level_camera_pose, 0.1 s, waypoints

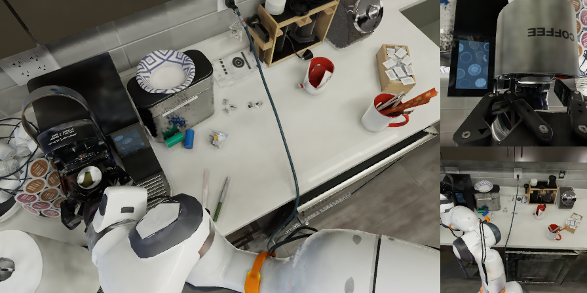R -273 592 213, -54 47 70, -79 1 -62, 62. Camera 902, 0 90 43, 100 0 0
R432648303446547570421501438062

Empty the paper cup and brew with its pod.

R439638298446557562425501434060
